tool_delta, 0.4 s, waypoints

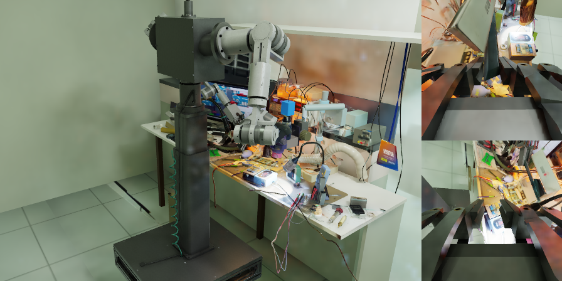R 179 679 1772, -3 71 70, 83 -37 42, 29. L 221 720 2081, 54 72 -44, -64 0 -77, 25. Base. Camera 907, 0 34 94, 100 0 0

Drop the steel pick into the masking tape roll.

R500500500500500500502 L498500498499499501489 B500500500
